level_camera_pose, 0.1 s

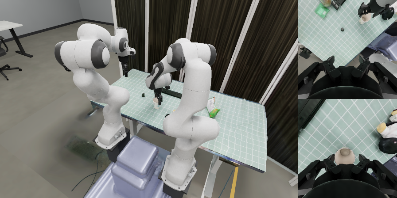R 75 830 999, 1 100 -1, 28 -1 -96, 85. L -181 615 1074, 0 100 0, 28 0 -96, 85. Camera 910, 0 63 78, 100 0 0
R519708500501600499528499404085 L455654518500600500528500404085

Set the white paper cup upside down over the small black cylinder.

R518711501500600499528499404085
